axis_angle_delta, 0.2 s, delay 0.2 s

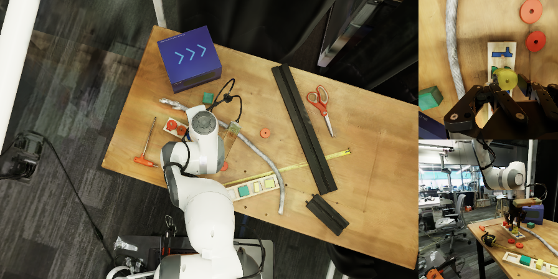R 554 21 55, 2 2 -100, -91 41 -1, 35. Camera 332 -14 1374, 17 1 -99, 6 -100 0

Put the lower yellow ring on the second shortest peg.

position: 0.5 0.3 -0.4; rotation: -0.67 0.66 -0.35 1.4; gripper: 2.0
